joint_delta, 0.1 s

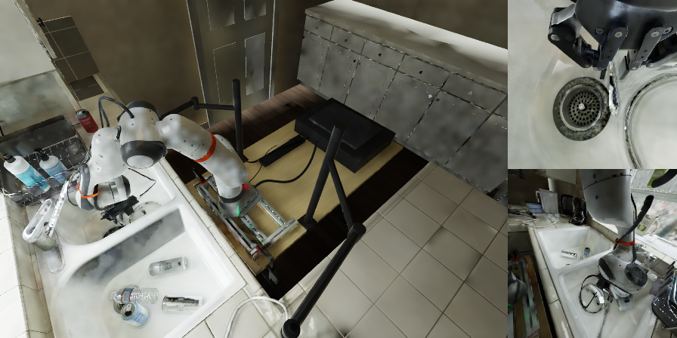R joints -10 32 -21 -126 71 159 -21, 467 -302 -171, 29 5 -96, -91 -28 -29, 27. Camera 321 574 918, -41 -50 -77, -77 63 0

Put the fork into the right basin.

R546385436415385486584499
